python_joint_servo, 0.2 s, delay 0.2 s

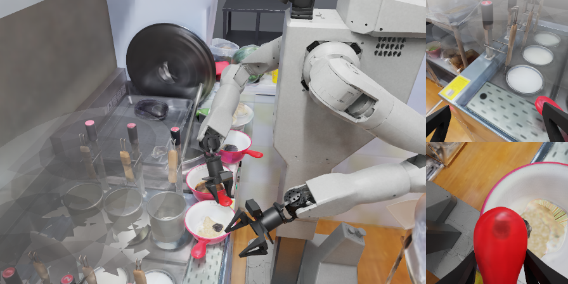R joints -52 -26 93 104 -14 -32 48, 299 159 97, -32 49 -81, 85 52 -2, 45. L joints -59 -3 21 -138 22 13 -14, 237 428 192, 80 47 -38, 50 -86 0, 89. Camera 217 1082 982, 11 -82 -56, -99 -13 0
right.servo_j([-0.899, -0.455, 1.626, 1.822, -0.242, -0.564, 0.833])
right.gripper.move(0.045)
left.servo_j([-1.027, -0.060, 0.373, -2.416, 0.383, 0.226, -0.247])
left.gripper.move(0.089)

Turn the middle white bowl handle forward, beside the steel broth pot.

right.servo_j([-0.939, -0.492, 1.655, 1.850, -0.108, -0.365, 1.029])
right.gripper.move(0.000)
